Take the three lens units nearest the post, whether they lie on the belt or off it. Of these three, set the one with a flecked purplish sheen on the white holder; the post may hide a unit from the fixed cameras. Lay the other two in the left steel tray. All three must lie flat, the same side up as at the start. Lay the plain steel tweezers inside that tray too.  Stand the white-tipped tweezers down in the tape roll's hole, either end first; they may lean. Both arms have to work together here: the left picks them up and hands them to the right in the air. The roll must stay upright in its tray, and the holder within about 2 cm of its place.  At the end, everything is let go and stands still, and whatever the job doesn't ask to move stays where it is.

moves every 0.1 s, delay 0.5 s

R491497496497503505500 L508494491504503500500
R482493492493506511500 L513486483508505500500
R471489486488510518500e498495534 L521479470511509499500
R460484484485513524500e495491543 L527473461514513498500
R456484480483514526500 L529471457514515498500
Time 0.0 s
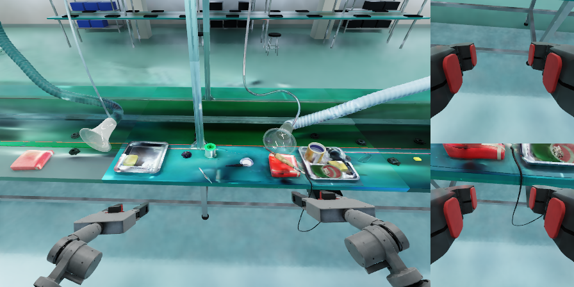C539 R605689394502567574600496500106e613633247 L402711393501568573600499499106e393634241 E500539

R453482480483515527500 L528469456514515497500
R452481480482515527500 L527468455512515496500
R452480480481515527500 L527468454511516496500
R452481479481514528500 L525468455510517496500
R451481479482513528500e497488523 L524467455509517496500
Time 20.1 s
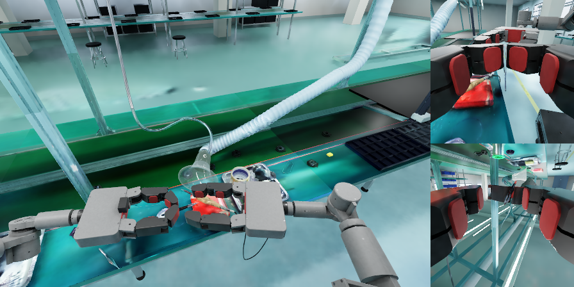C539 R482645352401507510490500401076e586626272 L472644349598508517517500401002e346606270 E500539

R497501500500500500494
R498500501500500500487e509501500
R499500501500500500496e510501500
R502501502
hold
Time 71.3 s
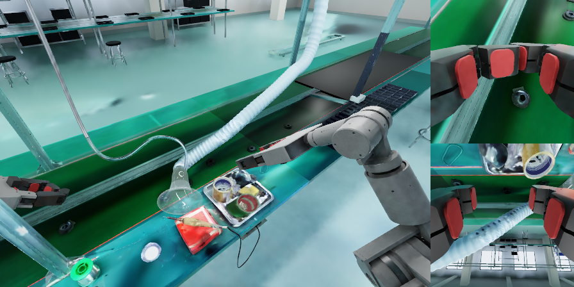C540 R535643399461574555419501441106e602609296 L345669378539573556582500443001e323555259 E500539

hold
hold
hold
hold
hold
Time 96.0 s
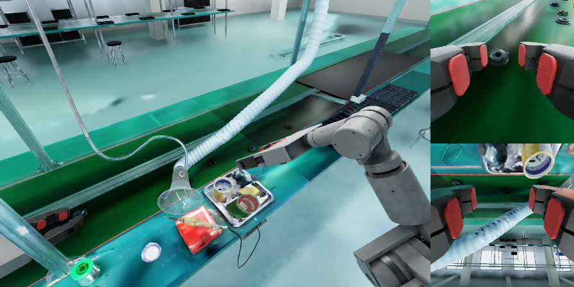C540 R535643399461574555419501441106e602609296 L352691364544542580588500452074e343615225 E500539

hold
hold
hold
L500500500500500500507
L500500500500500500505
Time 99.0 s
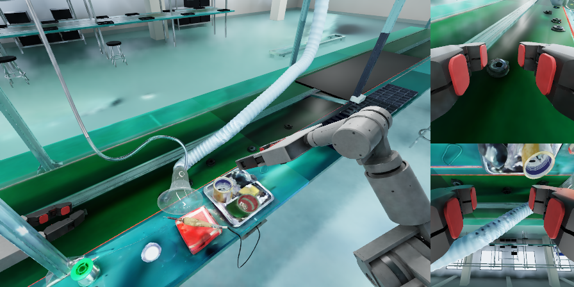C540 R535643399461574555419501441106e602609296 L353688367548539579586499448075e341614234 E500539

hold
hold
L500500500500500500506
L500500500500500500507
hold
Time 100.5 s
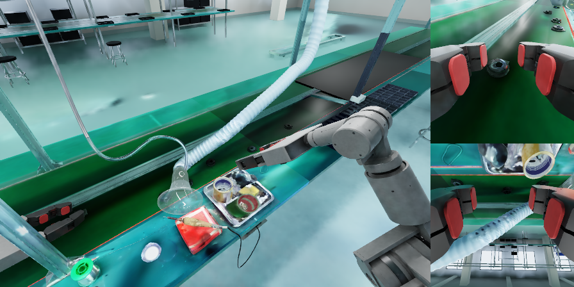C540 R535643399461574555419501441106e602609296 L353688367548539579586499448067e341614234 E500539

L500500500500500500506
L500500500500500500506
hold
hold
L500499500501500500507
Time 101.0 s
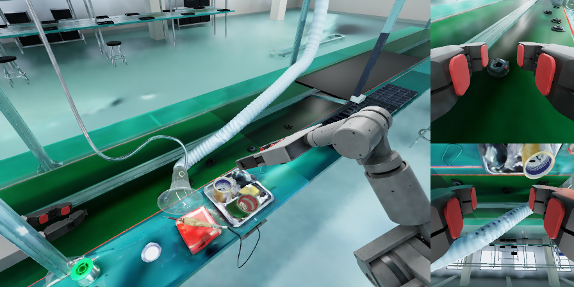C540 R535643399461574555419501441106e602609296 L353688367548539579586499448070e341614234 E500539

L500500500500500500507
hold
hold
L500499500501500500506
L500500500500500500509
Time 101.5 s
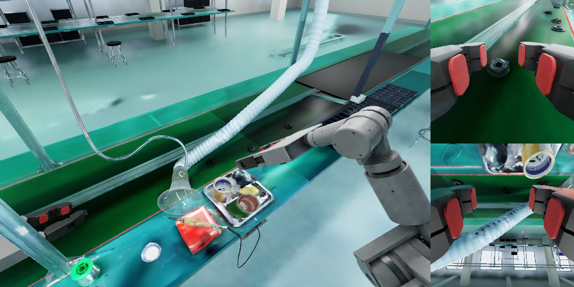C540 R535643399461574555419501441106e602609296 L353688367548538579586499448075e341614234 E500539

hold
hold
L501500500501500500505
L500500500500500500508
hold
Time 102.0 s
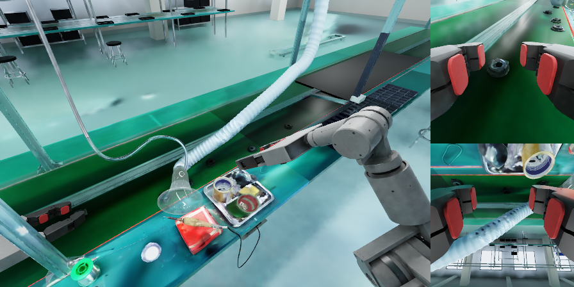C540 R535643399461574555419501441106e602609296 L353688367548538579586499448078e341614234 E500539

hold
hold
L500500500500500500509
hold
hold
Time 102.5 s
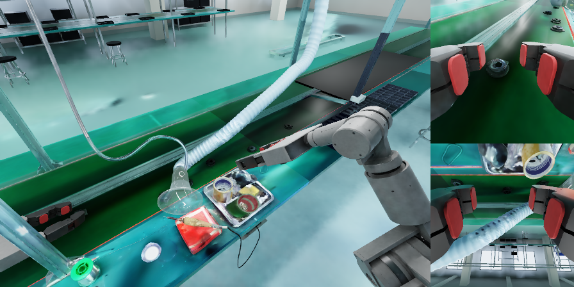C540 R535643399461574555419501441106e602609296 L353688367548538579586499448074e341614234 E500539

hold
L500500500500500500510
hold
hold
hold
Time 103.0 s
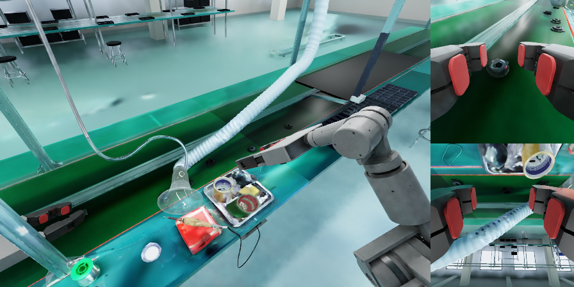C540 R535643399461574555419501441106e602609296 L353688367548538579586499448068e341614234 E500539

L500500500500500500509
hold
hold
hold
L500500500500500500509
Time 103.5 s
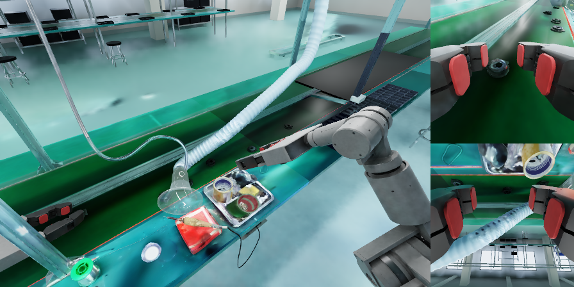C540 R535643399461574555419501441106e602609296 L353688367548538579586499448073e341614234 E500539

hold
hold
hold
L500500500500500500507
L500500500500500500508
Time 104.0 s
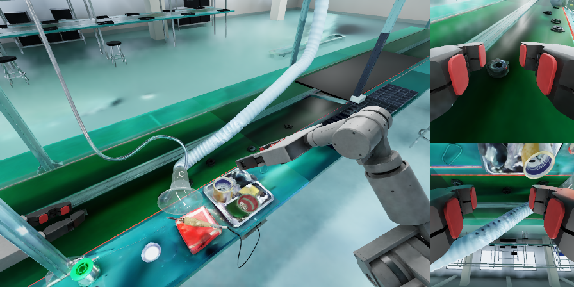C540 R535643399461574555419501441106e602609296 L353688367548538579586499448077e341614234 E500539

hold
L500500502501500501500
L500500503501501501507
L499501503501501501507
L499500504
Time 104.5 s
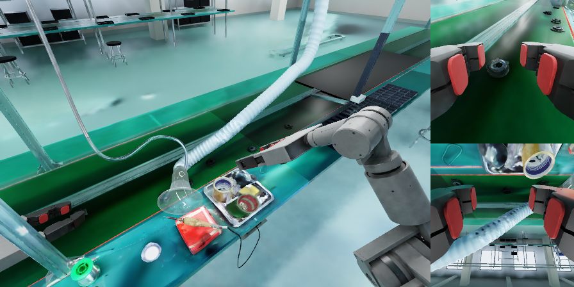C540 R535643399461574555419501441106e602609296 L353688367548538579586499448078e341614234 E500539

L499500505501500501500
L500500503501500501505
L500500502501500501508
L499501503
L499501504500501501500
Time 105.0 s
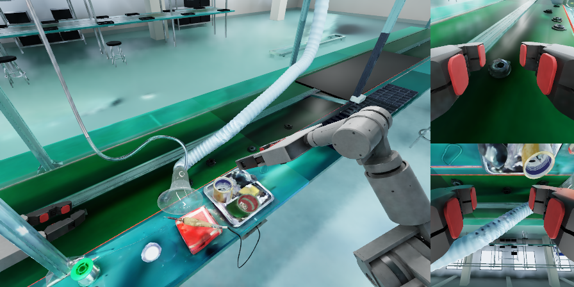C540 R535643399461574555419501441106e602609296 L352688368548538579585501448073e341614235 E500539

L499500504501501502500
L500500503501500501509
L500502501
L500503500
L500503500
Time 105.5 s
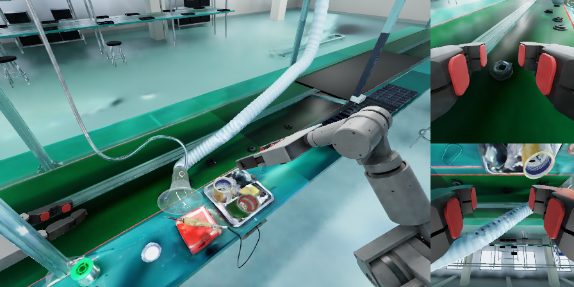C540 R535643399461574555419501441106e602609296 L352689370548538579585503447068e342615237 E500539

L500504500500500500506
L500504500
L500503500
L500503500
L500503500500501500507
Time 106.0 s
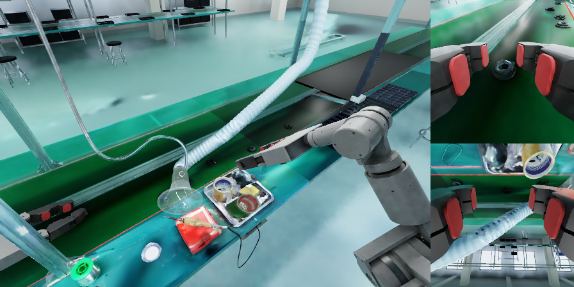C540 R535643399461574555419501441106e602609296 L352690371547538579585505447070e342615239 E500539

L500504500500501500508
L500503501
L500502501
L500501501500500500505
L500502500500500500510
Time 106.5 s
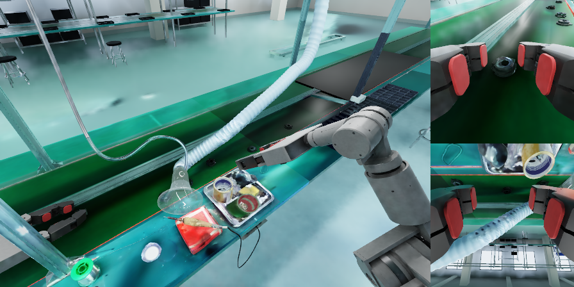C540 R535643399461574555419501441106e602609296 L352692370548538579585504447074e342615241 E500539

L500502500
L501502500
hold
L500502500500500500508
L500502500
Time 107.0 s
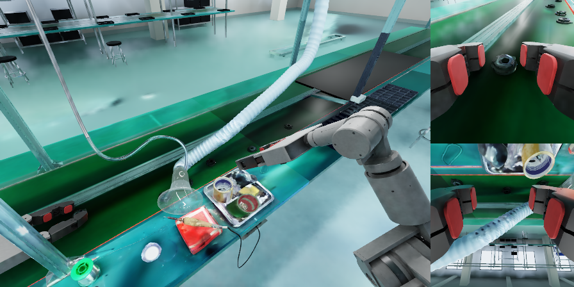C540 R535643399461574555419501441106e602609296 L351693370548538579584505446079e342615243 E500539

L500502501
L500502500
L500501501500499500508
L500503500
L500503499
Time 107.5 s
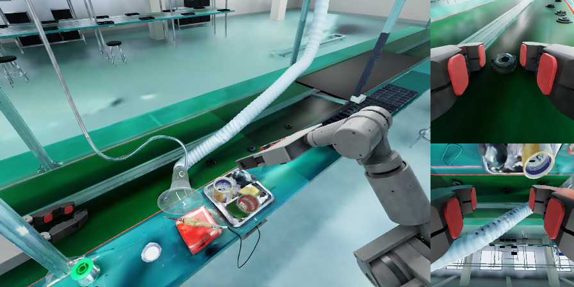C540 R535643399461574555419501441106e602609296 L352694370548538579584505446074e343615244 E500539

L500502500500500500506
L500503500
L500502500
L500500500
hold
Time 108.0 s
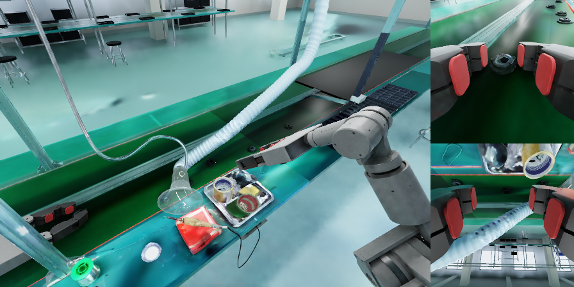C540 R535643399461574555419501441106e602609296 L352694371548537580585505447071e343616245 E500539

hold
hold
hold
hold
L500500500500500500493
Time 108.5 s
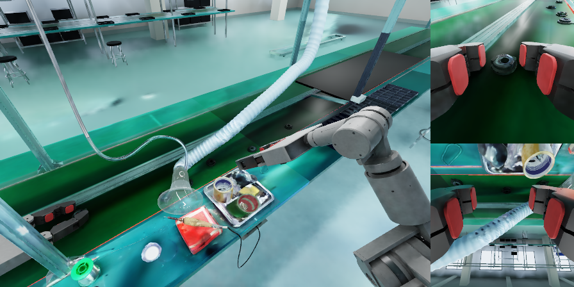C540 R535643399461574555419501441106e602609296 L352694372548537580585505447075e343616245 E500539

L500500500500500500493
L500501500500500500485
L500500500500500500485
L500500500500500500505
hold
L500499500500500500506
L500499500500500500507
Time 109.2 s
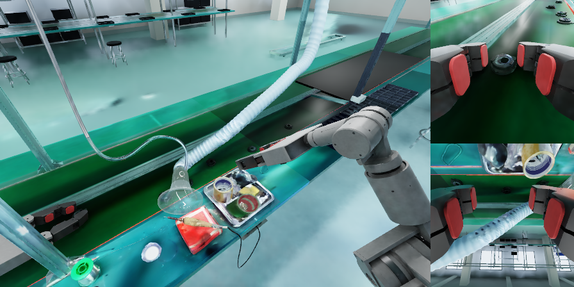C540 R535643399461574555419501441106e602609296 L352694371548537580585505447060e343616245 E500539

L500500500500500500507
L500500500500500500507
L500500500500500500507
L500500500500500500505
L500500500500500500505
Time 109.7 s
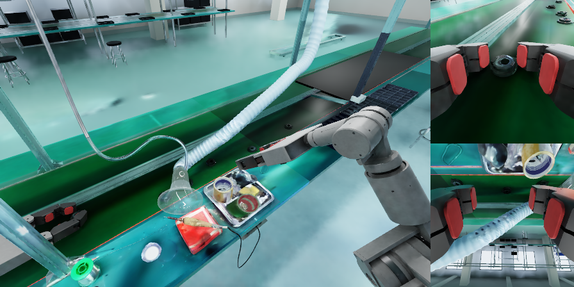C540 R535643399461574555419501441106e602609296 L352694371548537580585504447047e343616245 E500539

L500500500500500500506
L500500501500500500505
L500500500500500500506
L500500500500500500507
L500500500500500500505
L500500500500500500505
L500500500500500500505
L500498500
L500496500500500500505
L500495500500500500506
L500495499500500500507
L500494500500500500506
L500493500500500500505
L500495500500500500506
L500499500500500499505
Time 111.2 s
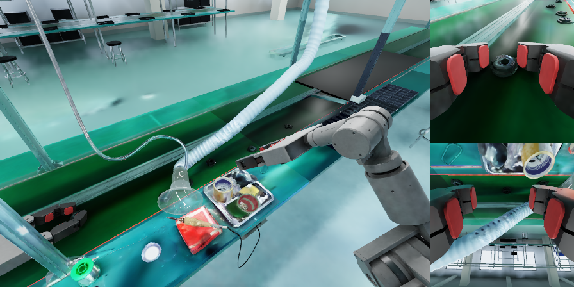C540 R535643399461574555419501441106e602609296 L352694371548537579585504447047e343616244 E500539

L500500500500500499506
L500499500500500500507
L500499500500500500505
L500498501500500500505
L500499500500500500507
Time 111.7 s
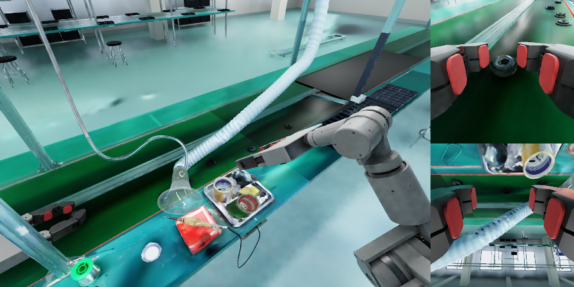C540 R535643399461574555419501441106e602609296 L352692371548538579585504447047e342615241 E500539

L500501499500500500507
L500500500500500500505
L500499500500500500506
L500500500500500500507
L500500500500500500506
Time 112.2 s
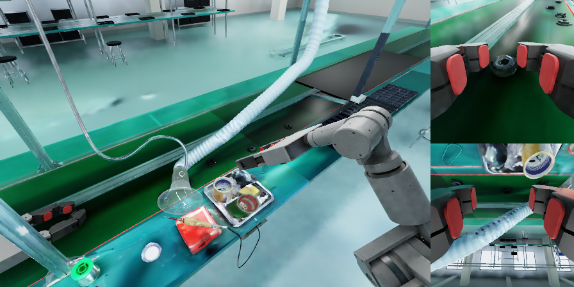C540 R535643399461574555419501441106e602609296 L352692371548538579585504447047e342615241 E500539

L500500500500500500506
L497495492500499500505
L495489484501499499500
L491489470501499499505
L487488459501498498506
L486491454500497498507
L487492454500497499506
L487492453500497499507
L487493452500496499506
L487493453501495499505
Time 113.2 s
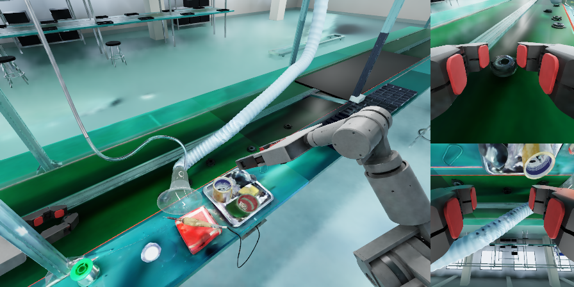C540 R535642399461574555419501441106e602609296 L349687362547536581586504449047e342615231 E500539

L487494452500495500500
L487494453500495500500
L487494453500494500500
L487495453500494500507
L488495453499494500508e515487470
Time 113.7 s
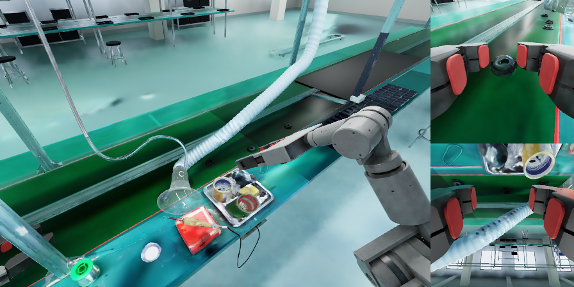C540 R535642399461574555419501441106e602609296 L341682337542534584589503455046e345612210 E500539

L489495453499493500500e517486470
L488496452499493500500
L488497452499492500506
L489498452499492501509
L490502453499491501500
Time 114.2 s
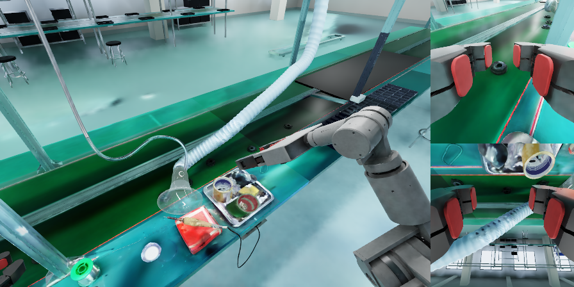C540 R535642399461574555419501441106e602609296 L335678312533534588593503464051e354608192 E500539

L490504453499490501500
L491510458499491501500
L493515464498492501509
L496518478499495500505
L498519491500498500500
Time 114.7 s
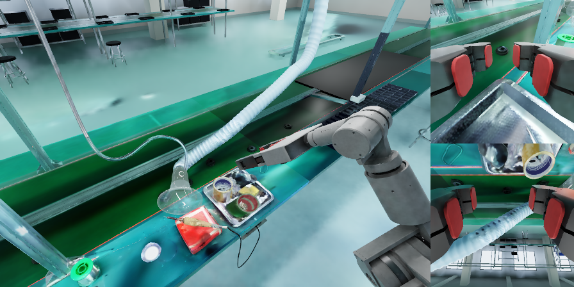C540 R535642399461574555419501441106e602609296 L329677287520535591597503478047e365602178 E500539

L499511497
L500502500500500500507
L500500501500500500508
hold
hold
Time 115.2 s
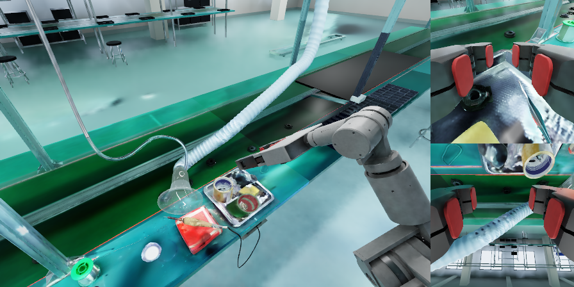C540 R535642399461574555419501441106e602609296 L325684269507538592600504491042e373602174 E500539

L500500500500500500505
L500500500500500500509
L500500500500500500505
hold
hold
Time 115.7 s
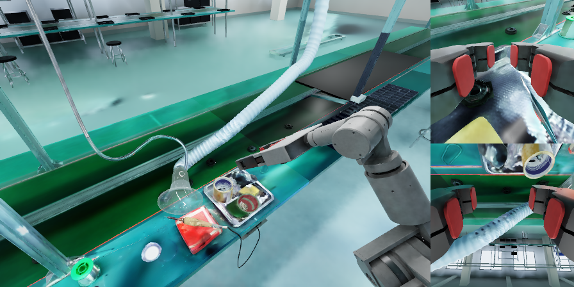C540 R535642399461574555419501441106e602609296 L325685269507538592600504491039e373603175 E500539

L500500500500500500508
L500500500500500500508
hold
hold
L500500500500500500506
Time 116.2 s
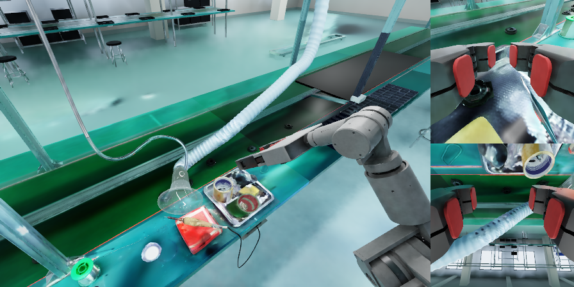C540 R535642399461574555419501441106e602609296 L325685269507538592600504491040e373603175 E500539

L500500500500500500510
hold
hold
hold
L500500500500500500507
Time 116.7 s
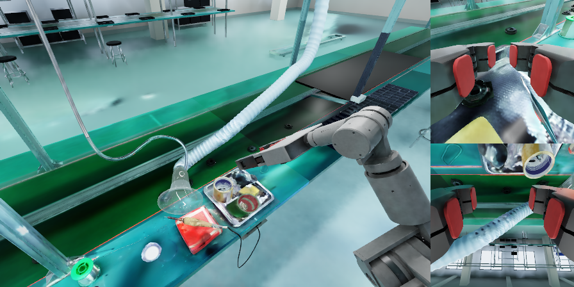C540 R535642399461574555419501441106e602609296 L325685269507538592600504491044e373603175 E500539

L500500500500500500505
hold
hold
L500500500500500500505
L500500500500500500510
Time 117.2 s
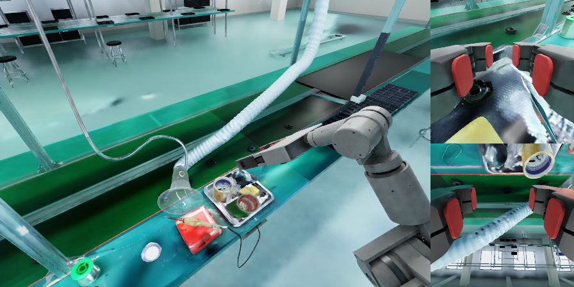C540 R535642399461574555419501441106e602609296 L325685269507538592600504491050e373603175 E500539

hold
hold
L500500500500500500505
L500500500500500500508
L500500500500500500506
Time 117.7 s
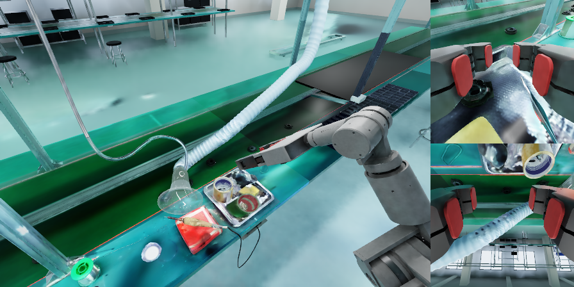C540 R535642399461574555419501441106e602609296 L325685269507538592600504491050e373603175 E500539

hold
hold
L500500500500500500507
L500500500500500500509
hold
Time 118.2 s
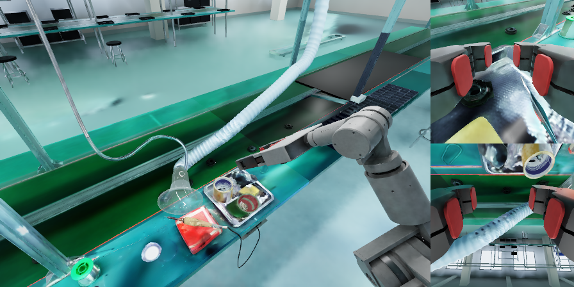C540 R535642399461574555419501441106e602609296 L325685269507538592600504491050e373603175 E500539

hold
hold
L500500500500500500510
hold
hold
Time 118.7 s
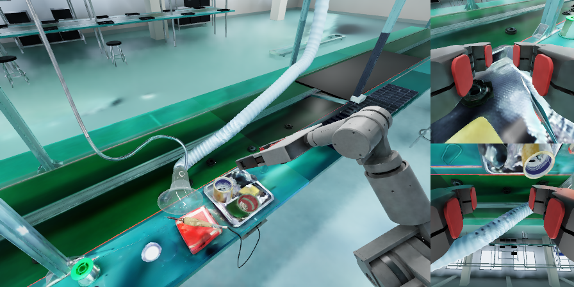C540 R535642399461574555419501441106e602609296 L325685269507538592600504491047e373603175 E500539

hold
L500500500500500500507
L500500500500500500509
hold
hold
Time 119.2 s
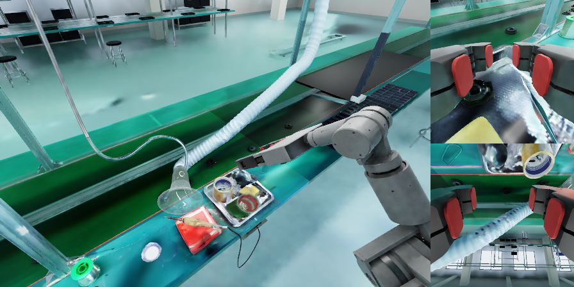C540 R535642399461574555419501441106e602609296 L325685269507538592600504491044e373603175 E500539

hold
L500500500500500500509
L500500500500500500505
hold
hold
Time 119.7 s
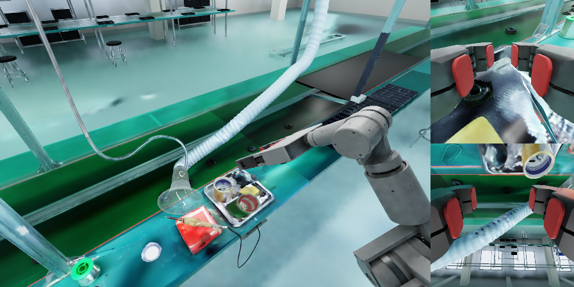C540 R535642399461574555419501441106e602609296 L325685269507538592600504491039e373603175 E500539

L500500500500500500508
L500500500500500500508
hold
hold
L500500500500500500506
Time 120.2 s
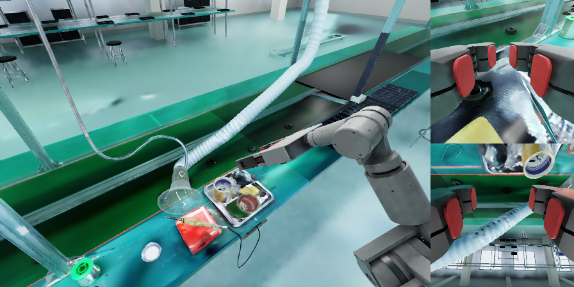C540 R535642399461574555419501441106e602609296 L325685269507538592600504491040e373603175 E500539

L500500500500500500509
hold
hold
hold
L500500500500500500507
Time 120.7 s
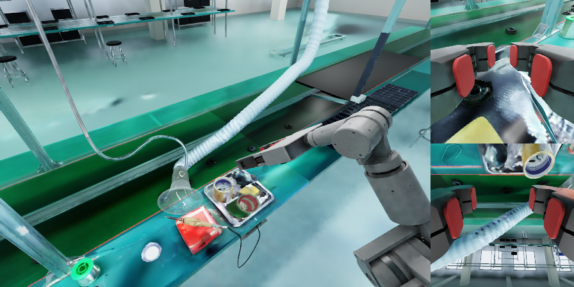C540 R535642399461574555419501441106e602609296 L325685269507538592600504491045e373603175 E500539

L500500500500500500506
hold
hold
L500500500500500500506
L500500500500500500510
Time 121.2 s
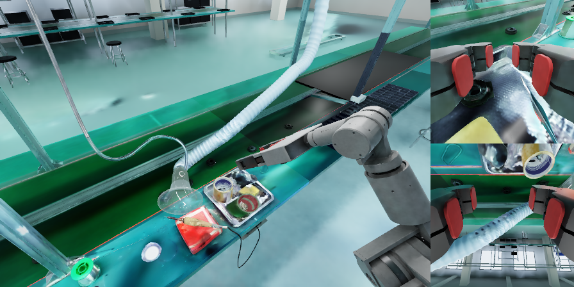C540 R535642399461574555419501441106e602609296 L325685269507538592600504491049e373603175 E500539

hold
hold
hold
L500500500500500500508
L500500500500500500506
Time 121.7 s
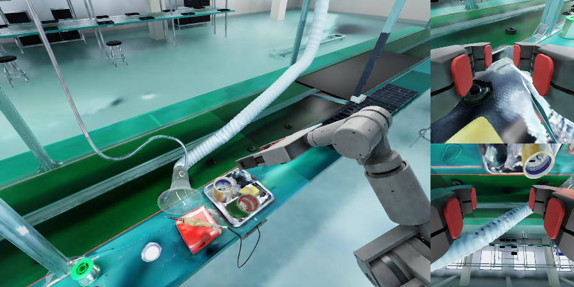C540 R535642399461574555419501441106e602609296 L325685269507538592600504491051e373603175 E500539

hold
hold
L501500500500500500506
L500500500500500500510
hold
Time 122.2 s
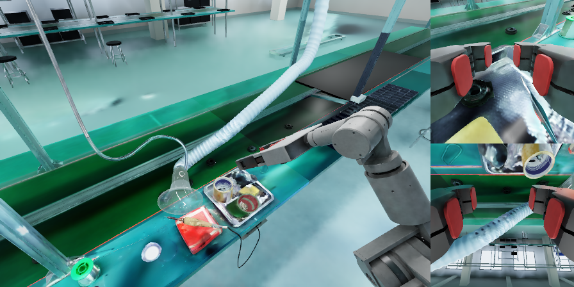C540 R535642399461574555419501441106e602609296 L325685269507538592600504491050e373603175 E500539

hold
hold
L500500500500500500507
L500500500500500500507
hold
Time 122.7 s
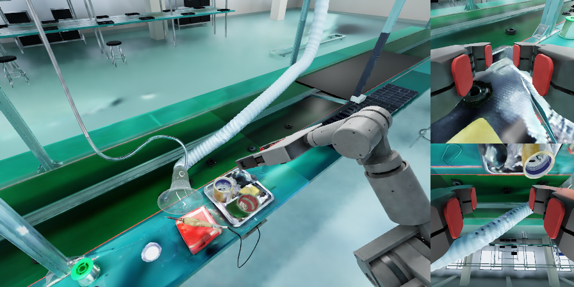C540 R535642399461574555419501441106e602609296 L325685269507538592600504491047e373603175 E500539

hold
L500500500500500500506
L500500500500500500510
hold
hold
